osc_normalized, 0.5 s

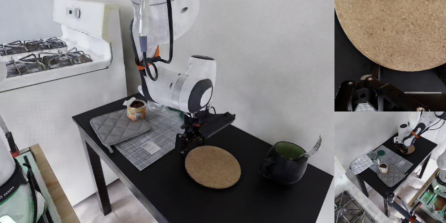R 524 -104 1, 3 -3 -100, -100 4 -3, 88. Camera 95 -427 499, 57 62 -53, 75 -66 3

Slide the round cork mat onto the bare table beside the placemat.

[-0.002, -0.073, 0.013, 0.007, 0.007, 0.001, -1.00]
